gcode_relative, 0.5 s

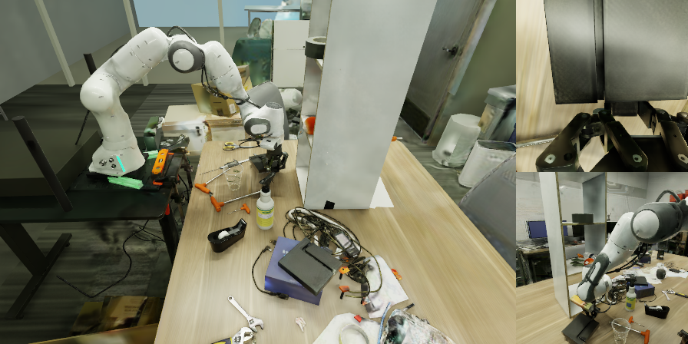R 646 121 54, 2 0 -100, 95 32 2, 35. Camera 579 -1000 872, -1 80 -59, 100 1 0

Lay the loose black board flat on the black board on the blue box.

G91 G1 X8.8 Y-49.5 Z85.0 A0.0 B0.1 C14.8 S0.4
